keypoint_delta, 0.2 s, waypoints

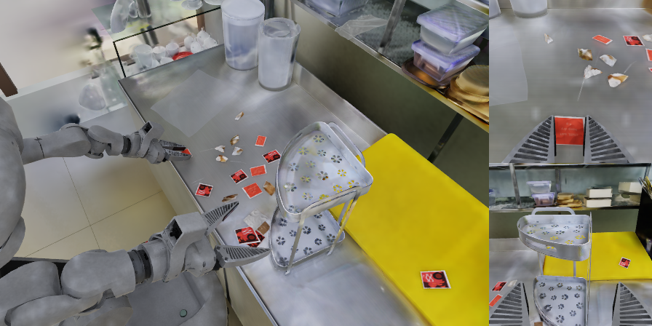R 12 665 359, 78 38 50, 53 3 -85, 119. L -222 966 834, 65 64 42, 54 0 -84, 40. Camera 983, 0 78 63, 100 0 0

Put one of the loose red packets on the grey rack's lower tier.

L496483499497501503502502494
